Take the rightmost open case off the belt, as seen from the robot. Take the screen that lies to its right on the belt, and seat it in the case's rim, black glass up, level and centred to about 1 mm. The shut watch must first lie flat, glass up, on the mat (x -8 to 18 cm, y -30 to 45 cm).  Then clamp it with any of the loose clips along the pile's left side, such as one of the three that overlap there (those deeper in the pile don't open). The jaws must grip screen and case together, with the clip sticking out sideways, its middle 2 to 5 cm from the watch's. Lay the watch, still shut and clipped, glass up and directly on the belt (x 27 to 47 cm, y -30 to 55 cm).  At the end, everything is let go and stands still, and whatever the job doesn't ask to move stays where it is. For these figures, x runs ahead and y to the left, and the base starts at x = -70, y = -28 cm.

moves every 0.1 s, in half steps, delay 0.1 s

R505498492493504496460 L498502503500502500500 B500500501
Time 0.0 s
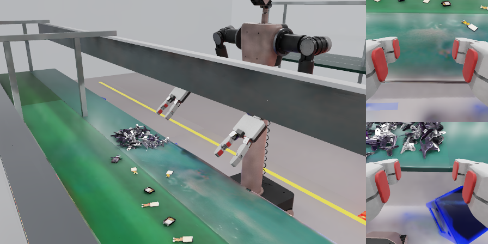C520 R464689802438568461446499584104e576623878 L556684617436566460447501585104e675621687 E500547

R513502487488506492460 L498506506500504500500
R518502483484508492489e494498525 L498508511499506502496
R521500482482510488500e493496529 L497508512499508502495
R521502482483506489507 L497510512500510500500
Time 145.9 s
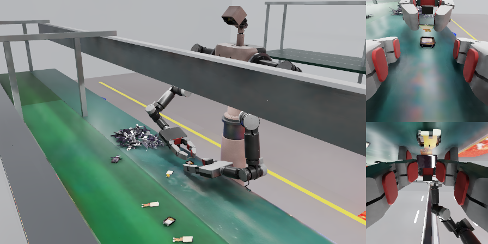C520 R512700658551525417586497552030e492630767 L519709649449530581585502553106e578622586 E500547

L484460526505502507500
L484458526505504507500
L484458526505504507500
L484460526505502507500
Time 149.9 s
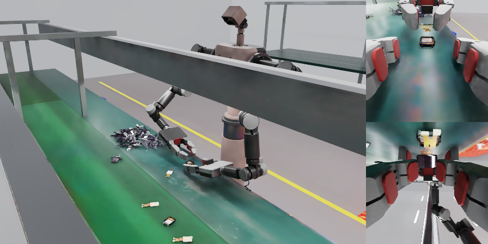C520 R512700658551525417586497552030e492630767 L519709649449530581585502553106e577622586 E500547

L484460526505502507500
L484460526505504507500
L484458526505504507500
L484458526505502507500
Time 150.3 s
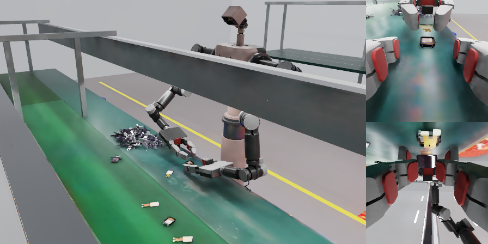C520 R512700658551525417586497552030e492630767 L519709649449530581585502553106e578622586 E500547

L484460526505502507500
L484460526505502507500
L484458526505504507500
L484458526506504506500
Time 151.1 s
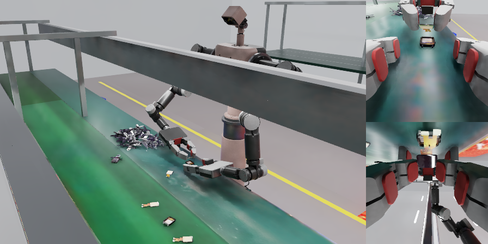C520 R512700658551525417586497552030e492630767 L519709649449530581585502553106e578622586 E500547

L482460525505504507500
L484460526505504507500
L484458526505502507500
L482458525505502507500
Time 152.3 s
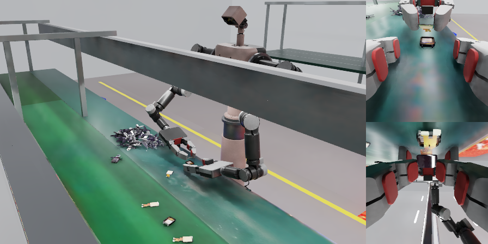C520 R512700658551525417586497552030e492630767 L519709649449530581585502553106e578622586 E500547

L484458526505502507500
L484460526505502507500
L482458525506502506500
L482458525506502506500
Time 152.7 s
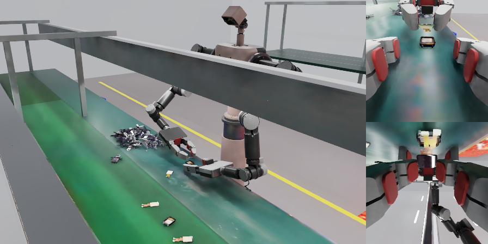C520 R512700658551525417586497552030e492630767 L519709649449530581585502553106e578622587 E500547

L484460526505504507500
L484458526507504508500
L484458526507502508500
L484460526505502507500
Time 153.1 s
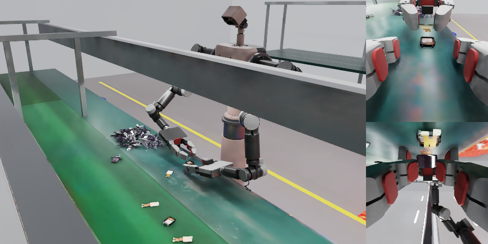C520 R512700658551525417586497552030e492630767 L519709649449530581585502553106e578622586 E500547

L484460526505504507500
L484458526505504507500
L484458526505502507500
L484460526505502507500
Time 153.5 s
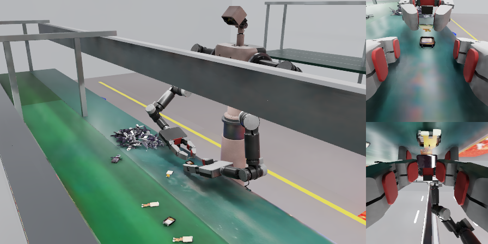C520 R512700658551525417586497552030e492630767 L519709649449530581585502553106e578622586 E500547

L482460525505502507500
L482458525505502507500
L484458526506504506500
L484460526506504506500
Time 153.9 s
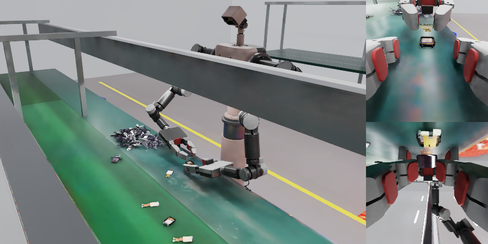C520 R512700658551525417586497552030e492630767 L519709649449530581585501553106e577622587 E500547

L484458526507502508500
L484458526507502508500
L484460526505502507500
L484460526505504507500
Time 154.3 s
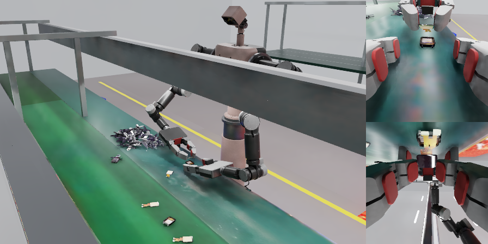C520 R512700658551525417586497552030e492630767 L519709649449530581585502553106e578622586 E500547

L484458526505504507500
L485458524505502507500
L482458525505502507500
L484460526505502507500
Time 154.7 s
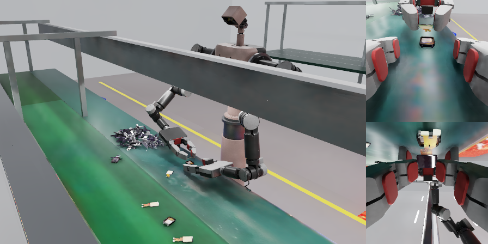C520 R512700658550525417586497551030e492630767 L519709649449530581585502553106e577622586 E500547

L484460526505502507500
L484458526505504507500
L484458526505504507500
L482460525507502508500
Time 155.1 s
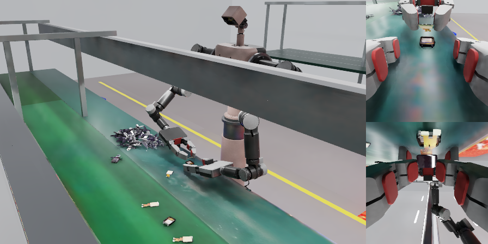C520 R512700658551525417586497552030e492630767 L519709649449530581585502553106e577622586 E500547

L484460526507502508500
L486460527506504506500
L484458526506504506500
L482458525505502507500
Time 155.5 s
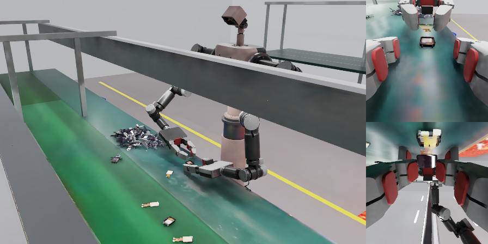C520 R512700658551525417586497552030e492630767 L519709649449530581585502553106e578622586 E500547

L482458525505502507500
L485454524505502507500
L485450524505502507500
L485446524507504508500
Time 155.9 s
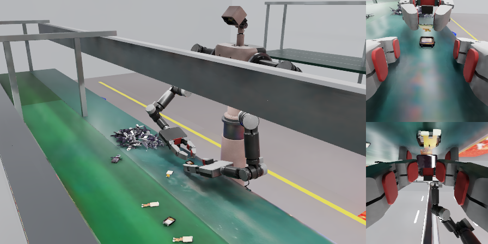C520 R512700658550525417586497551030e492630767 L519709649449531581585501553106e577621586 E500547

L486442522507508508500
L486446522508510511500
L485450524510512512500
L485454524510514512500
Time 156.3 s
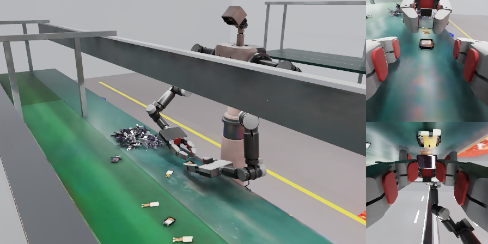C520 R512700659550525417586497551030e492630767 L519707649453529584587499549106e580623584 E500547

L484456521511514513500
L486460518510514512500
L491464513502512513500
L487468507501506512500
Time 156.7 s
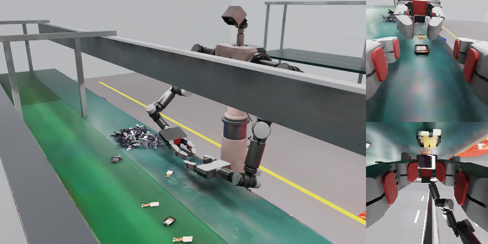C520 R512700659550525417586497551030e492630767 L521704652460524589591499541106e590631581 E500547

L481472501502502510500
L477472501502502510500
L477472501502502510500
L478472500500502509500
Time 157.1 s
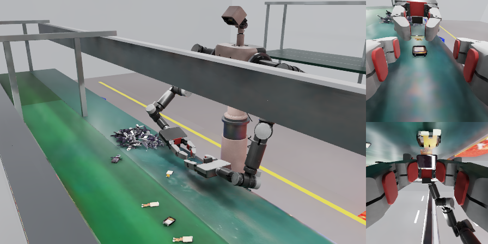C520 R512700659550525417586497551030e492630767 L521704652460523589591499541106e591631580 E500547

L476472499500502509500
L480480499501500507500
L489490499
L496494500
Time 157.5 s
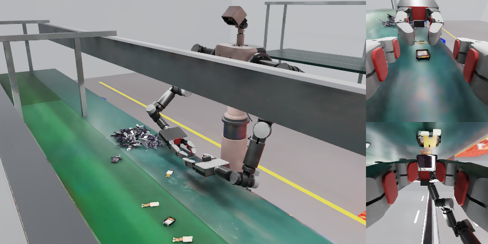C520 R512701658550525417586497551030e492630767 L519701651460522589591502541106e590630580 E500547

L497496501
hold
hold
hold
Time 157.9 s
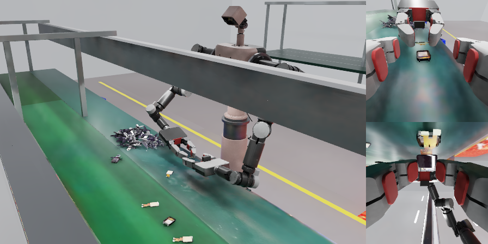C520 R512701658550525417586497551030e492630767 L518701651460522589591502541106e589630580 E500547

hold
hold
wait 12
L500502500e504504500
L501508503e513508498
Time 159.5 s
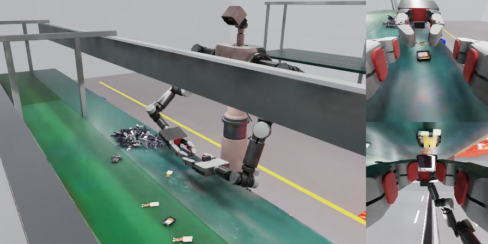C520 R512701658550525417586497551030e492630767 L518700652460522589591503540106e590631580 E500547

L501514503499498497500e525514495
L504520505499496497500e538520493
L506520505497496496500e548522494
L506518505497494496500e555524495
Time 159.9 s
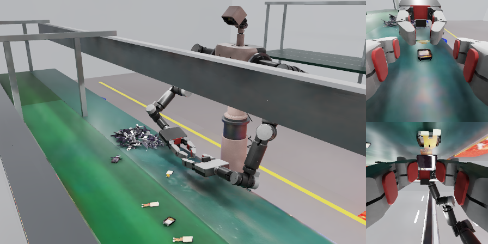C520 R512701658550525417586497551030e492630767 L519704653459524588591501542106e597633579 E500547

L498510499498492499500e556522497
L498506499496492498500e556516493
L500502500496492498500e559514490
L499496497498492499500e549510492
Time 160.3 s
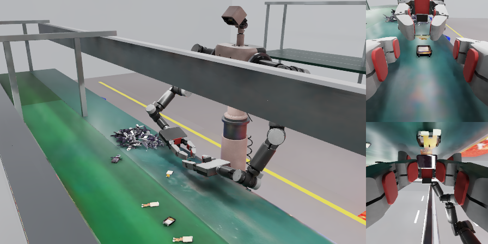C520 R512701659550525417586497551030e492630767 L518705653454526585588502548106e608637577 E500547

L499494497498494499500e541508494
L501494498497494501500e533506497
L501496498e522502496
L503498499e505500498
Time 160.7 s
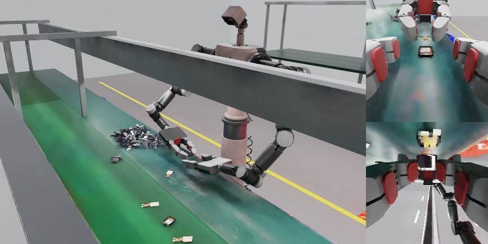C520 R512701659550525417586497551030e492630767 L518704652450527582586503552106e615638576 E500547

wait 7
Re504504502
hold
hold
hold
hold
R500504500
R502506501
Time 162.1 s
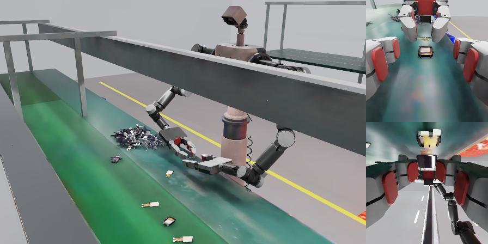C520 R512701659550525417586497551030e492630767 L518704652450527582586502552106e616638576 E500547

R502508501
R500508500
R500512500e499506497 L502504501e501508498
R500506500
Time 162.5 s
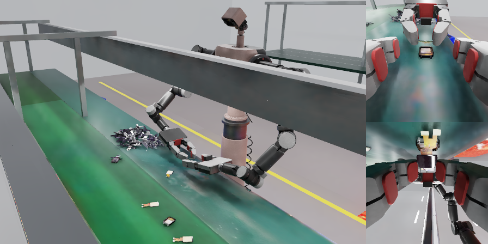C520 R512703659550525417586497551030e492632767 L518704652450527582586502552106e617640575 E500547

R500504500
R500506500500498500500
R502508501
R501506498
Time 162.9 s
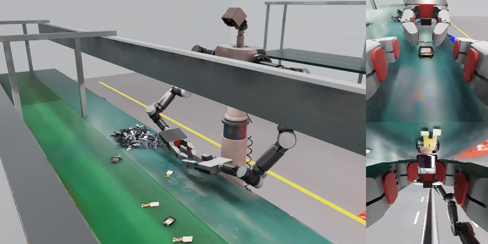C520 R512704659551526418586497552030e492632767 L517703652450527582586502552106e617640575 E500547

R500506500
R500504500
R500506500
R500506500
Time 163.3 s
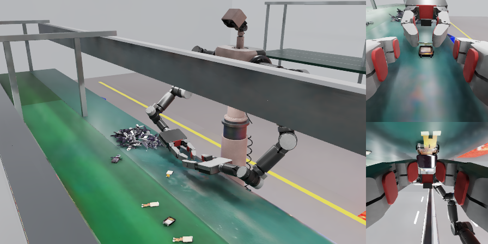C520 R512704659551526418585497552030e492633767 L518704652450527582586503552106e618641575 E500547

R502506501500498500500
R502506501
R501506498e496512498 Le505512494
R501506498e496512498 Le505512494
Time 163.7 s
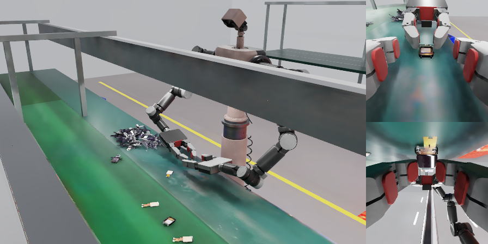C520 R512705659551526418585497552030e492634767 L517703652450527582585502552106e618641574 E500547

R500508500
hold
hold
hold
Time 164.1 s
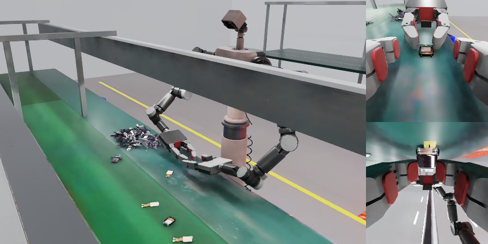C520 R512706659551526418585497552030e492635767 L517704652450527582586503552106e619642574 E500547

hold
hold
hold
hold
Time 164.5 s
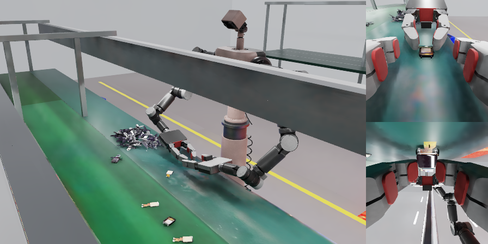C520 R512706659551526418585497552030e492635767 L517703652450527582585503552106e619642574 E500547

R500502500
R500504500
R500506500
R500504500
R502504501
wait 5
R499500502
R498500504
R498502504
hold
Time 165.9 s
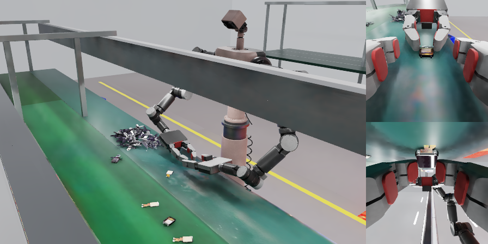C520 R513707659551526418585497552030e493635767 L517703652450527582585503552106e619642574 E500547

R498500504
R495500504
hold
hold
R499500502
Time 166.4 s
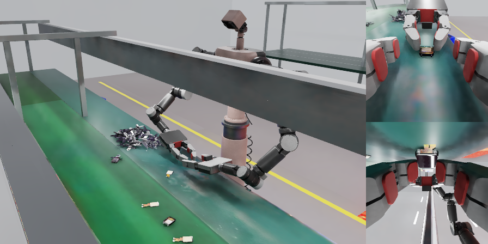C520 R513706660551526418585497552030e492635767 L517703652450527582585503552106e619642574 E500547

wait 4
R499500502
R498500504
hold
R496500503
hold
hold
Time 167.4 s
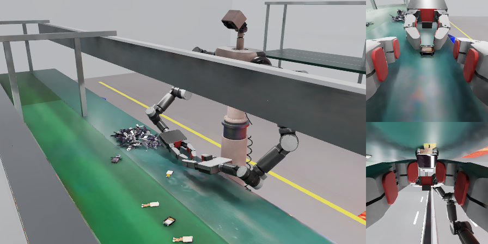C520 R512706661551526418585497552030e492635767 L517703652450527582585503552106e619642574 E500547

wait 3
R499502502
R498502504
R498502504
hold
hold
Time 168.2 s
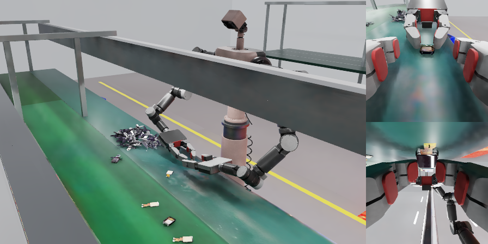C520 R512706661551526418585497552030e492635768 L517703652450527582585503552106e619642574 E500547

hold
hold
hold
R501502498
R502500496
R502500496
R502502496
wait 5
R501498498
R500496500
R500492500
R500488500
R501486498 Le481480510
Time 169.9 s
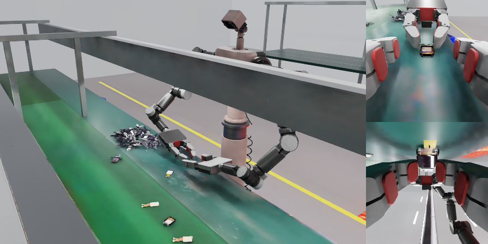C520 R512705661551526418585497553030e492634767 L518705652450528582585502552106e619642574 E500547

R502482496
R502486496
R501490498 L500504500
R502494501 L500506500
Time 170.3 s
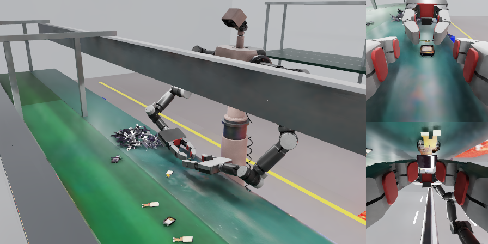C520 R512702660551525418585497553030e492632767 L518704652450528582585502552106e618640574 E500547

R502496501 Le486490509
hold
hold
L500504500
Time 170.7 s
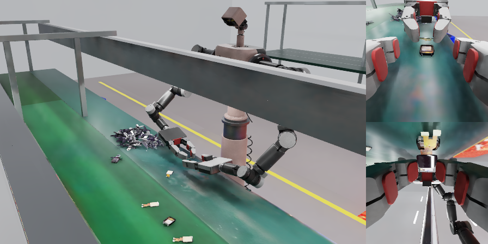C520 R512702660551526418585497552030e492631767 L518704652450528582585502552106e617639575 E500547

hold
hold
hold
hold
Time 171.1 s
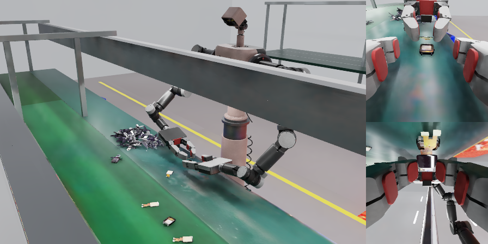C520 R512702661551526418585497552030e492631767 L518704652450528582585502552106e617639575 E500547

R500502500
R500504500
R501504498
R501506498
R500506500500502500500
R500504500
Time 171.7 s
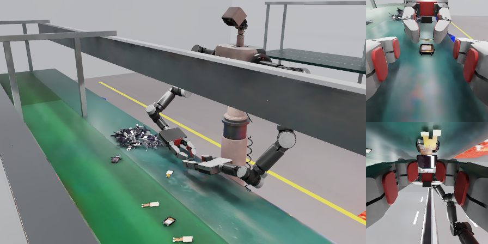C520 R512704660551526418585498552030e493632767 L518704652450528582585502552106e617639575 E500547

R501502498
R500504500
R500504500
R501504498
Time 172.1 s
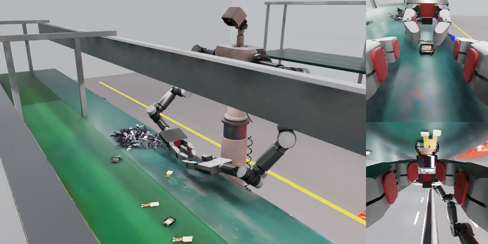C520 R512704660550526418586497551030e493632767 L518704652450528582585502552106e617639575 E500547

R501504498
R500504500498502499500
R500504500
R500506500
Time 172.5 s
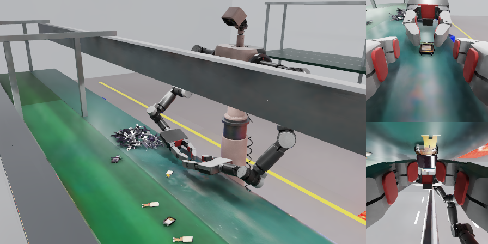C520 R513705660549526417586497550030e494633768 L518704652450528582585502552106e617639575 E500547

R501504498
hold
Le505508494
Le505508494
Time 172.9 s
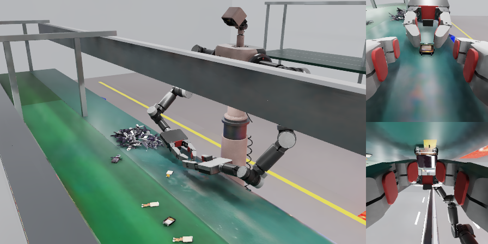C520 R513706660549526417586498550030e494633768 L517703652450527582586503552106e617639575 E500547

hold
hold
hold
hold
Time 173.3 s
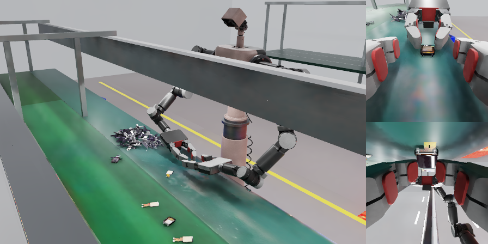C520 R513706660549526417586498550030e494634768 L517704652449527582585503552106e617640575 E500547

hold
hold
hold
R500502500
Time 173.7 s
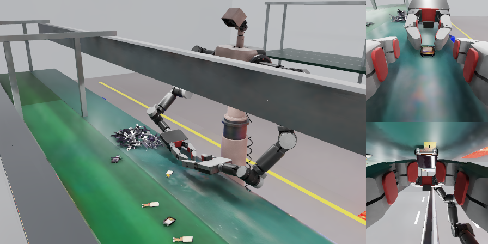C520 R513707660549526417587498550030e494634768 L517703652449527582585503552106e617640575 E500547

hold
R499504502
R500506500
R500504500
hold
hold
hold
hold
hold
hold
hold
R500504500
hold
hold
hold
hold
hold
hold
R500504500
R500504500
hold
hold
hold
hold
hold
R500500500
R499500502
R498502504
R498500504
R498500504
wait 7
R497502501
R496502503
R496502503
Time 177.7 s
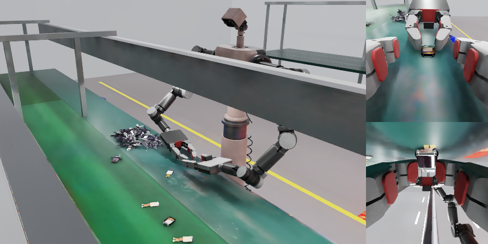C520 R513707661549526417587498550030e494634768 L517703652449527582585503552106e617640575 E500547

R496502503
hold
hold
hold
